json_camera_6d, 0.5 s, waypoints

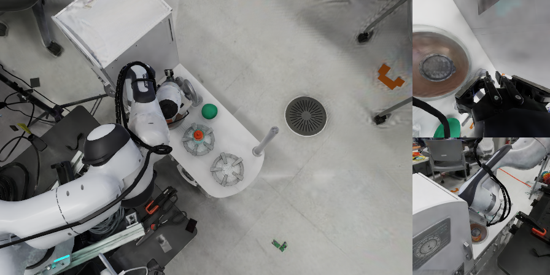R -144 -232 1401, -6 -42 91, -7 -90 -42, 24. Camera 1376, 0 -23 -97
{"arm": {"position": [-0.144, -0.232, 1.401], "rotation": [-0.996, 0.083, -0.023, -0.066, -0.904, -0.423], "gripper": 0.024}}

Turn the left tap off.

{"arm": {"position": [-0.148, -0.244, 1.403], "rotation": [-0.994, -0.051, -0.093, 0.087, -0.895, -0.437], "gripper": 0.023}}
